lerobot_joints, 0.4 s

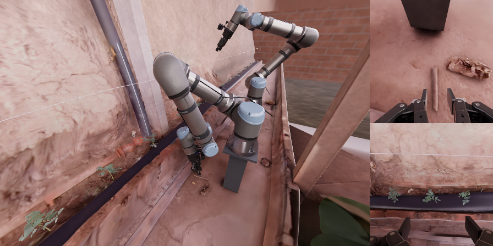R joints -72 -53 -112 -78 81 16, 371 -371 620, 47 -1 -88, -1 -100 1, 88. L joints -52 -149 -148 7 100 205, 206 352 -43, -37 -6 -93, -17 99 0, 37. Camera 6 959 690, 39 -77 -50, -89 -46 0
{"right_j1.pos": -72.4, "right_j2.pos": -53.2, "right_j3.pos": -111.9, "right_j4.pos": -78.0, "right_j5.pos": 81.4, "right_j6.pos": 15.5, "right_grip.pos": 100, "left_j1.pos": -52.4, "left_j2.pos": -148.9, "left_j3.pos": -148.0, "left_j4.pos": 7.5, "left_j5.pos": 100.1, "left_j6.pos": 205.4, "left_grip.pos": 42}

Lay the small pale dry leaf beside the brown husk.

{"right_j1.pos": -72.4, "right_j2.pos": -53.2, "right_j3.pos": -111.9, "right_j4.pos": -78.0, "right_j5.pos": 81.4, "right_j6.pos": 15.5, "right_grip.pos": 100, "left_j1.pos": -52.4, "left_j2.pos": -146.4, "left_j3.pos": -149.0, "left_j4.pos": 5.9, "left_j5.pos": 100.0, "left_j6.pos": 205.4, "left_grip.pos": 42}
